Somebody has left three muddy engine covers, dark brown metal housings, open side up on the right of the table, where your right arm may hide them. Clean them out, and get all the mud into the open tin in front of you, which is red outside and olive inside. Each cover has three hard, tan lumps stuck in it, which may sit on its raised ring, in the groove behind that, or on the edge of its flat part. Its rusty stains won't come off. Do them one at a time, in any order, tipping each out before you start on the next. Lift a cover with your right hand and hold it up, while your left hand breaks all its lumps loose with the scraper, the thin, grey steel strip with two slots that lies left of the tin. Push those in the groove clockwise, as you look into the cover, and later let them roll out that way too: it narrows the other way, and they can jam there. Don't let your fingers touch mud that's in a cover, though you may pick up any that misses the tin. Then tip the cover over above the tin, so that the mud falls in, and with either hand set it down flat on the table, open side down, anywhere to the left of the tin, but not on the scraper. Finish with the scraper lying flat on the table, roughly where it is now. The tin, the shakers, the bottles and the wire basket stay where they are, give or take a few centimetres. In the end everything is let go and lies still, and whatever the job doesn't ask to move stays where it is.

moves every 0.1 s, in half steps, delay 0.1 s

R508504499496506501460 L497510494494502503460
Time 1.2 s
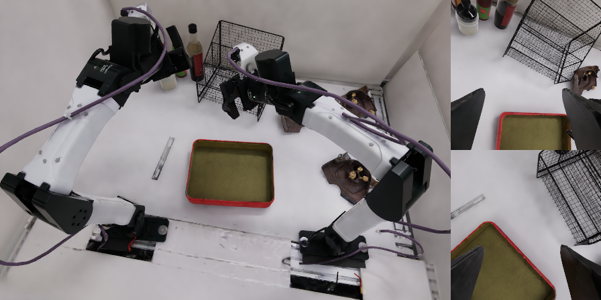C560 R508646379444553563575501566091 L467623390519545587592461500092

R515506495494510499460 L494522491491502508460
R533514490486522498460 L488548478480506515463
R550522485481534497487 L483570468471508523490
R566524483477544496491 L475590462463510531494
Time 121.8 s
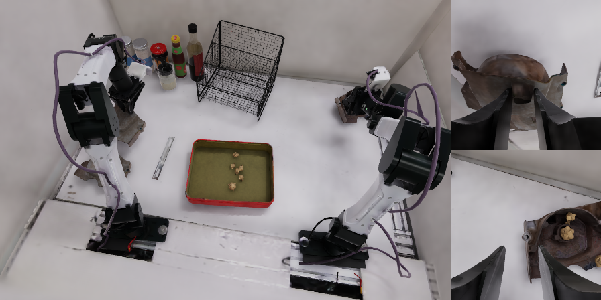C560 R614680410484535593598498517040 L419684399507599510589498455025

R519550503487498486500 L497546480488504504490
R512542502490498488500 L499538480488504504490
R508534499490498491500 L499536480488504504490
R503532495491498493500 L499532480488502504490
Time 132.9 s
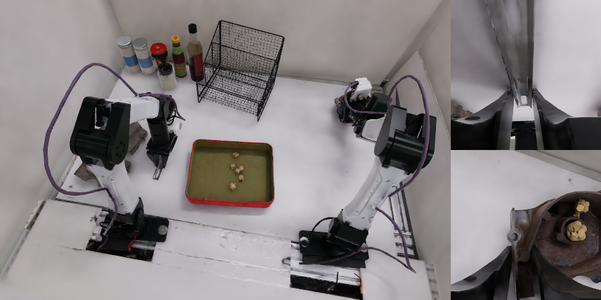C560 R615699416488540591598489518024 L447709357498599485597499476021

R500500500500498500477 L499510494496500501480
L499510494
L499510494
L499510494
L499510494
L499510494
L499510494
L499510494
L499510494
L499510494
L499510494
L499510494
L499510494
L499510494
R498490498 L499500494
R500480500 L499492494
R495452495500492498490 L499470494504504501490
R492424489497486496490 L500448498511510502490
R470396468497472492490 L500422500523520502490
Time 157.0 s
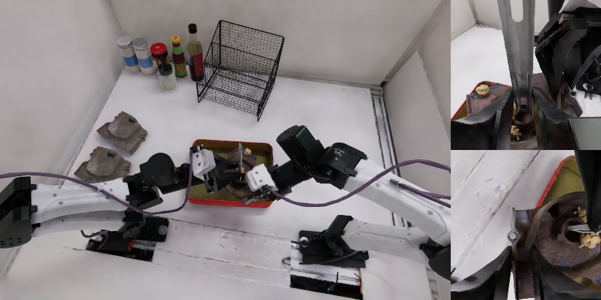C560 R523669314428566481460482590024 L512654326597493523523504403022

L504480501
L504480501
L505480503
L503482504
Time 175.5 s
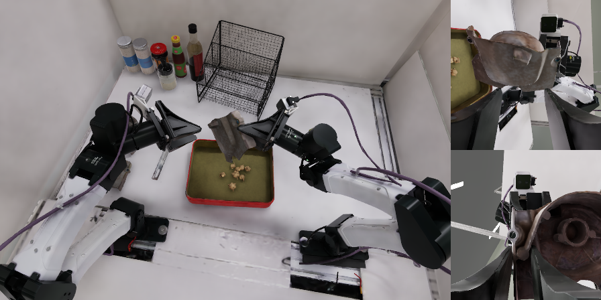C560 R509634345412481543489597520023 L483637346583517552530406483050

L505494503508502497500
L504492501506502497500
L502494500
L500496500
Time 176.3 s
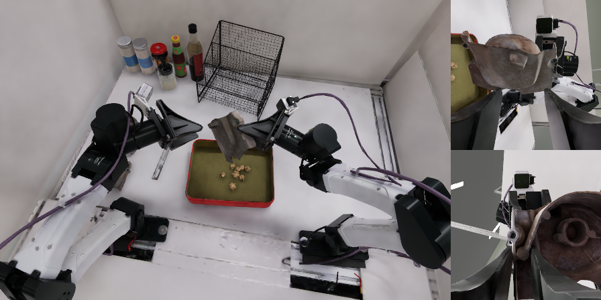C560 R509634345412481543489597520023 L484636346584514552528406479050

L507506505
L514510510499500496500
L528514520
L533516527501498494500
L527506530503494493500
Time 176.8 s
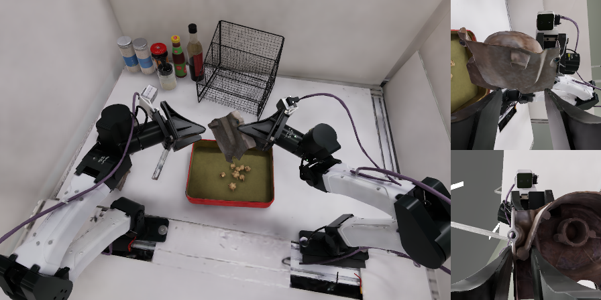C560 R509634345412481543489597520023 L487639346586514549527406480050

L521498531507492493500
L515490530507490495500
L515488526508492497500
L514488522508492497500
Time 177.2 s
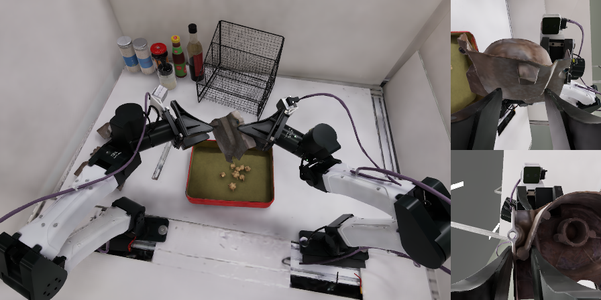C560 R509634345412481543489597520023 L491642350586514548526405482050

L512488520506492497500
L512488520506492497500
L512490520504492497500
L509490519506492499500
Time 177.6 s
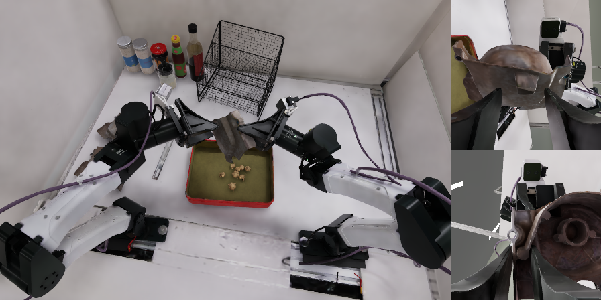C560 R509634345412481543489597520023 L494642351586513549525405481050

L505488515506492499500
L500486512506494499500
L498486511506494497500
L498486511506494497500
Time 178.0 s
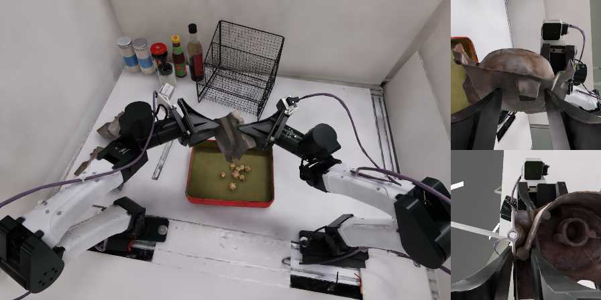C560 R509634345412481543489597520023 L495642352586514549526405481050

L498486511506494499500
L497490509504494499500
L497492507
L498492502
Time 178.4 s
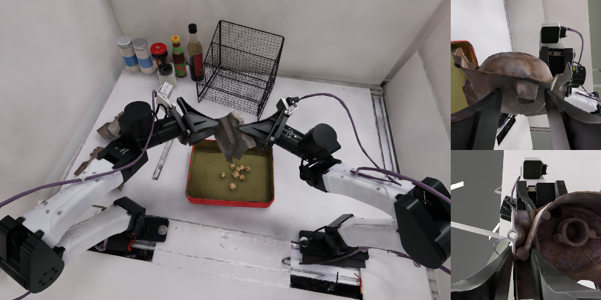C560 R509634345412481543489597520023 L495642353585512551526405480050

L500492500
L500492500
L500492498
L500492498
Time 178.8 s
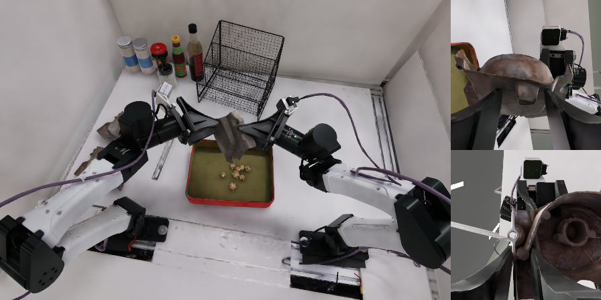C560 R509634345412481543489597520023 L495642354585513552526405481050

L500492498
L500492498
L500494498
hold
hold
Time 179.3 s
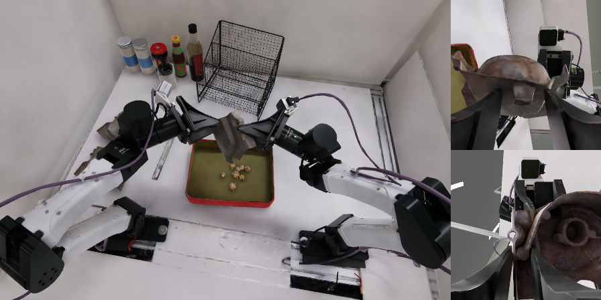C560 R509634345412481543489597520023 L495641354585512552525405480050

hold
hold
hold
L500502500500502500460
L500502500498502500460
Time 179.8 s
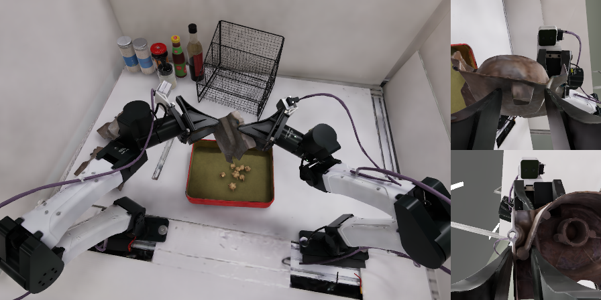C560 R509634345412481543489597520023 L494640354585511552525405480045

L500502500500502500461
L502502498498502500477
L502502498498502500477
L502502498498502500477
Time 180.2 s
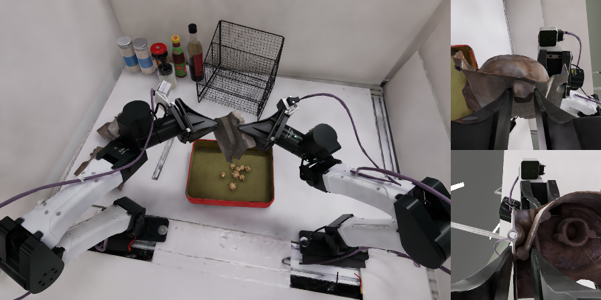C560 R510634345412481543489597520023 L494640354584511553526406479025

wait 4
R500502500500498498518
R500502500500498498518
R500502498500498498517
R498504498 L498492502
R498504500 L498492502
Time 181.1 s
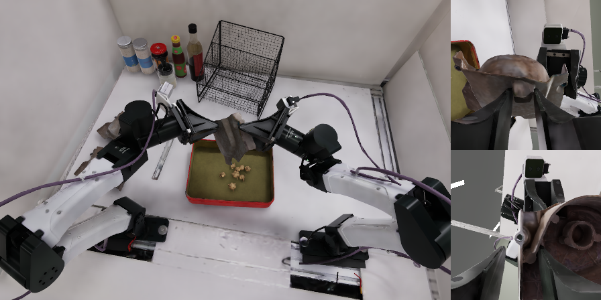C560 R510633345411480542488597521040 L495642353585514551526405481025

R498504502 L498490502
R498504502 L498490502
R501504504 L496490503
R503504506 L494490501
R516506511 L489490496506500499490
R527510516 L483490493506504501490
R549514528 L481492493512514508490
R562516530 L485498496517522515490
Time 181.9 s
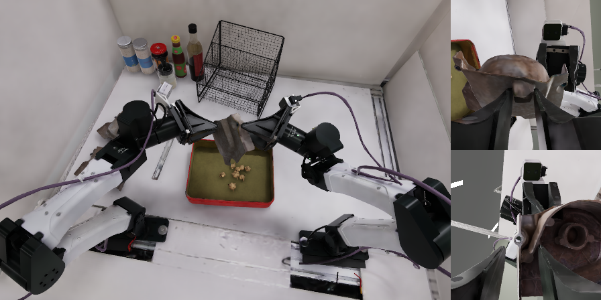C560 R512634347412481543489597522040 L493642353585514550527406480025

R572522532 L495502497522532523490
R576530530494494501500 L506508497525540528490
R571532525494490501500 L509516494526546532490
R563530516494488501500 L509520492526548534490
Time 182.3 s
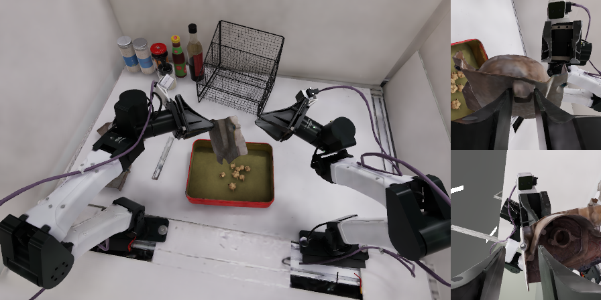C560 R524635355413480546490597523040 L492642354589519541533411469025

R543522505494488501500 L506526489526548534490
R528514495494488501500 L506528485526548534490
R512506490496490503500 L505532481524548534490
R505506493496494501500 L505532479522550535490
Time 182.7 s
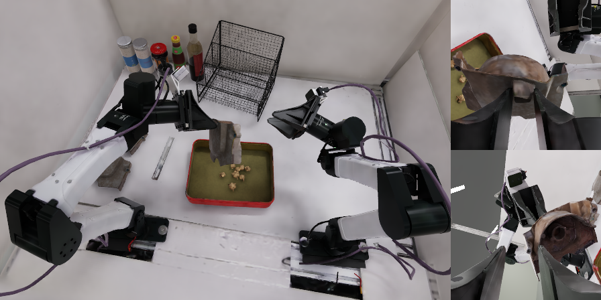C560 R532637357412480544489597522040 L494644355592529526539422450025

R502510498494496501500 L508528474520550535490
R502510500492498501500 L511526468520552535490
R502510502492500501500 L505524469520548535490
R503510504492500501500 L494526477520544537490
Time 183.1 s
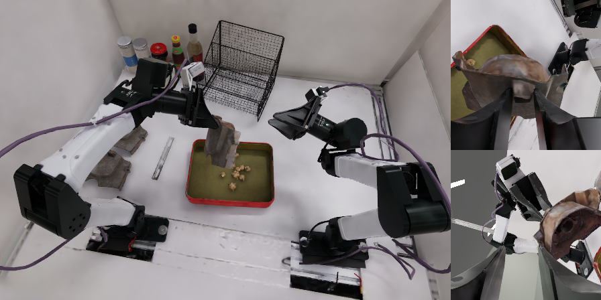C560 R532637356411480541489597523040 L496645356590542512539437433025

R503510506492500501500 L470534503525534540490
R503510504492500501500 L453542524528526544490
R500508502 L438550539530524546490
R500506500 L429554546530522548490
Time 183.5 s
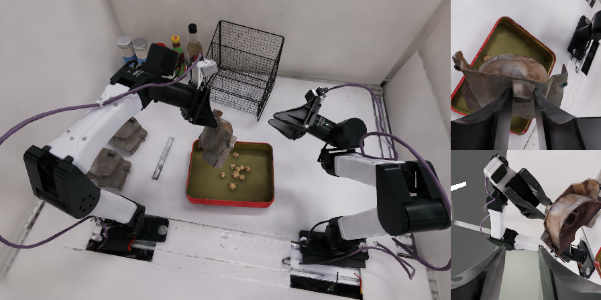C560 R532638357411480542488597521040 L495646359584555506535455418025

R500504498 L438544531520516537490
L438542531518518537490
L436540531519522539490
L449532525514518532490
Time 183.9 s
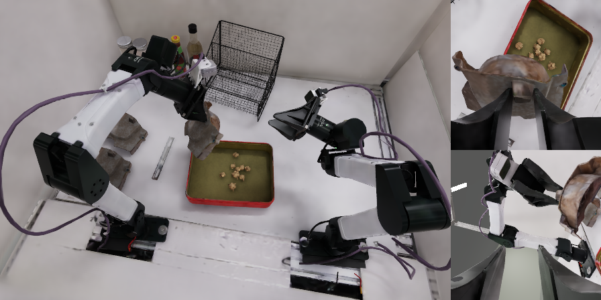C560 R533638357411481542488597519040 L487651368574567509535474410025

L443536532514522536490
L439540533513526540490
L430540542514530544490
L423544551516534548490
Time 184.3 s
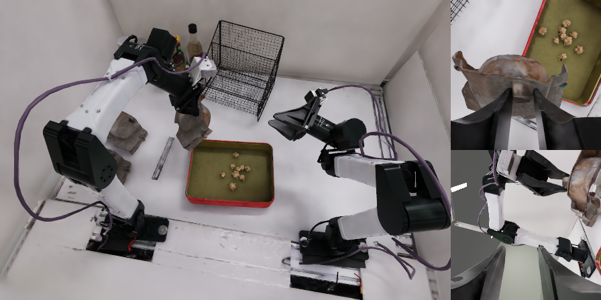C560 R533638357411481542488597519040 L481654376564576512529490405025

L419546546513538551490
L420544542511540551490
L420540540506544550490
L419540536502546550490
